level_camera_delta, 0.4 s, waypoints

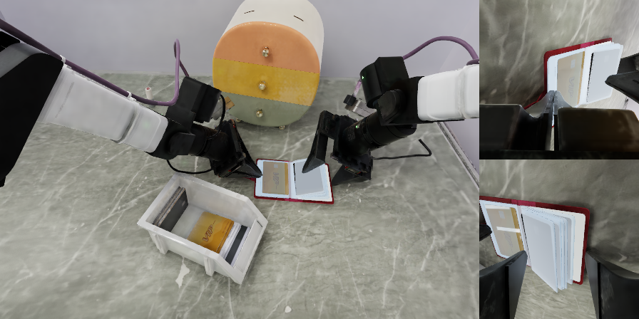R 180 471 387, -36 86 36, 91 41 -9, 69. L 46 485 400, 72 61 33, 66 -75 -3, 0. Camera 501, 2 75 66, 100 -3 0

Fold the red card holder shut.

R492480504501501501501 L498507497498500502500
